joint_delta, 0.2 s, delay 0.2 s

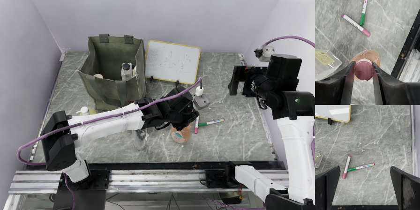R joints 1 59 76 -52 0 0, 280 -301 320, 82 2 -57, 2 -100 0, 88. L joints -64 96 79 -24 1 2, 196 -108 192, 30 -68 -66, -92 -40 0, 30. Camera -126 34 852, 51 -4 -86, -1 -100 4

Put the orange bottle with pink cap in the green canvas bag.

R500500500500500500499 L502499603401502501470
